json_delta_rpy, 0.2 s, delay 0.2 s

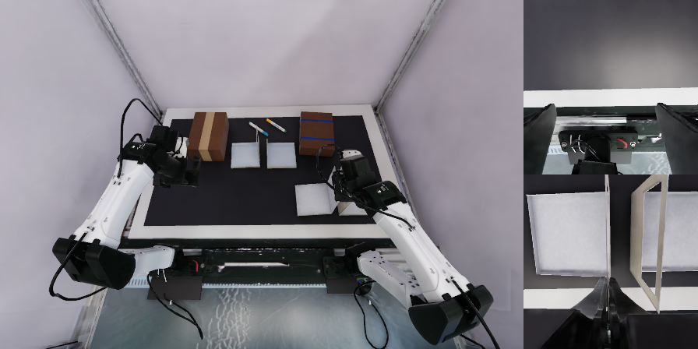R 222 -257 164, 60 -1 -80, 1 -100 2, 1. L 241 277 190, 33 1 -94, -2 -100 -1, 91. Camera -101 -15 855, 49 3 -87, 1 -100 -3

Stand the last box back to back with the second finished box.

{"right": {"position": {"x": -1.4, "y": -0.6, "z": -5.7}, "grip": 0.00}, "left": {"position": {"x": 0.4, "y": 0.0, "z": -0.6}, "rotation": {"roll": 0.0, "pitch": 0.1, "yaw": 0.0}, "grip": 0.99}}
